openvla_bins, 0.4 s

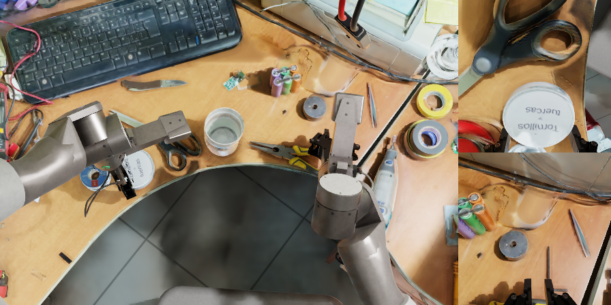R 192 -31 1252, 10 -44 89, 99 16 -3, 15. L -204 40 1282, 0 26 97, 42 88 -23, 70. Camera 1264, 0 -26 -97

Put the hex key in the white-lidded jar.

146 116 134 117 130 136 50 119 126 104 128 128 128 255
